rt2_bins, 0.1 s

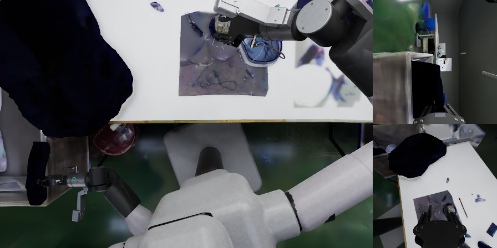R 453 -197 386, 41 53 -74, 79 -61 0, 33. L 232 602 150, 27 95 -12, 4 12 99, 13. Camera 278 -101 1050, -4 11 -99, -34 -94 -9

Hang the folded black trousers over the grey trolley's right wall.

0 128 128 128 128 128 128 131 123 117 123 128 128 128 255
